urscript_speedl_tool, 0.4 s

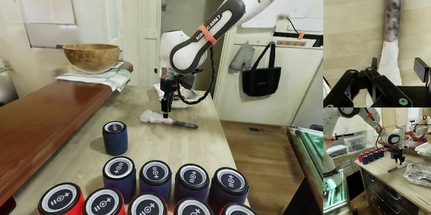R 40 383 698, 1 100 -1, -25 -1 -97, 57. Camera 440, 2 45 89, 100 -4 0

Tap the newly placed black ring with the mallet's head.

speedl(in_tool([0.001, 0.001, 0.037, 0.00, 0.00, 0.00]), a=5)
rq_move(88)
